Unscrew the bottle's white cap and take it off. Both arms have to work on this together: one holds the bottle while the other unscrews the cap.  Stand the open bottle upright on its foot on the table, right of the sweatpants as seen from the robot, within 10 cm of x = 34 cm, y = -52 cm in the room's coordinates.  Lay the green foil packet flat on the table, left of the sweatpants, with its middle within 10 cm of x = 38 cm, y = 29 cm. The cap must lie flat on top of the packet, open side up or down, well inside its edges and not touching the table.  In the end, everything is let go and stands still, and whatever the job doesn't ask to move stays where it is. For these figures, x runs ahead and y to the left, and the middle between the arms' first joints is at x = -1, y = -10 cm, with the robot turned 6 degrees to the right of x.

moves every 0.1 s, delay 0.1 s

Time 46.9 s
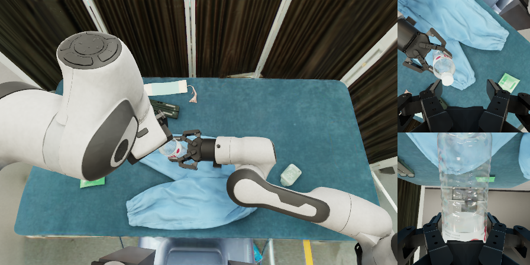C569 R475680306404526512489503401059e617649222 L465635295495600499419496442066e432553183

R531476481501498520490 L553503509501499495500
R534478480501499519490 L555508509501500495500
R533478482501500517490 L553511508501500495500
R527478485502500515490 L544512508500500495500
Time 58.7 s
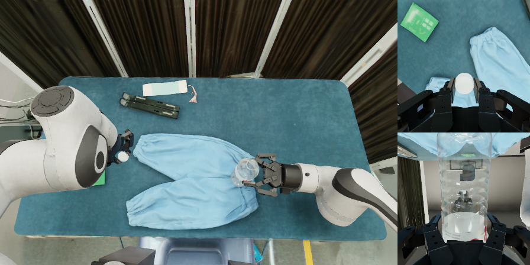C569 R536672284401499511489498401059e628621173 L437666295501600499570500571028e441554186

R541507477 L463529494
R545506475 L459532495
R538506478 L464528495
R540506478 L463529494
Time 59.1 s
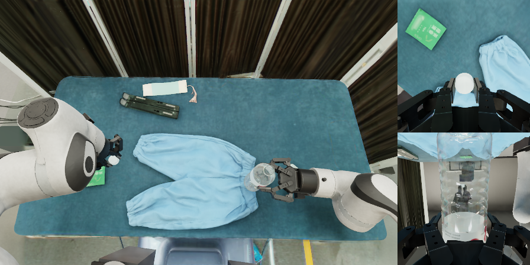C569 R548672280401500510490498401059e627618167 L427673294502600500570499571028e439553190

R541505477 L462530495
R544505475 L458532494
R537505478 L465527494
R539505477 L465529494
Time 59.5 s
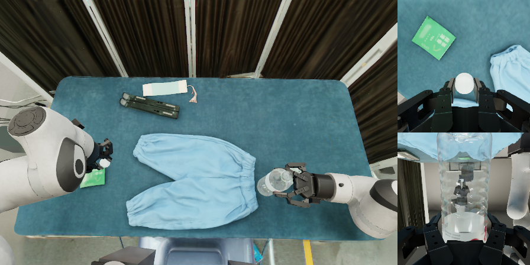C569 R559672276401500510490498401059e625617163 L417680293502600500570499572028e436552196

R540506477 L464530494
R544506475 L461533494
R536505479 L468528494
R536509479 L469532494
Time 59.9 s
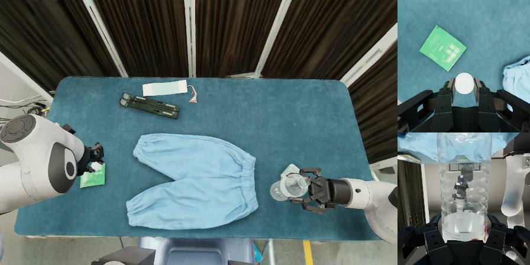C569 R570673272401500510490497401059e625616160 L407687293501600500570499572028e430552203

R536512478 L470535494
R537515477 L469537495
R536521478 L471543494
R533524480 L475544495
